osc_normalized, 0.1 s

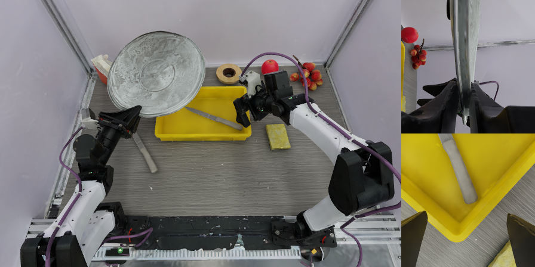R 386 -125 145, 52 49 -70, 69 -72 0, 84. L 306 236 257, 94 -31 12, -10 5 99, 8. Camera -115 2 853, 50 5 -87, 5 -100 -3

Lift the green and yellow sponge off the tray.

[-0.077, -0.142, -0.005, 0.035, -0.046, -0.158, -0.99, -0.003, -0.138, 0.007, -0.005, -0.011, -0.038, 1.00]
